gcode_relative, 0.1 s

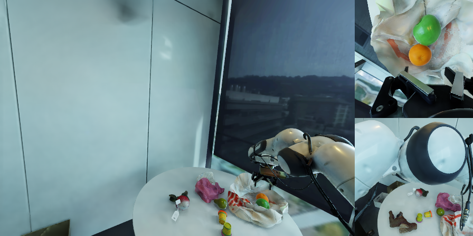R 669 -352 115, 4 -1 -100, 58 81 1, 88. Camera -5 544 702, 94 -32 -15, -31 -95 8

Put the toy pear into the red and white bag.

G91 G1 X2.1 Y14.3 Z16.2 A0.1 B0.1 C3.9 S88.8
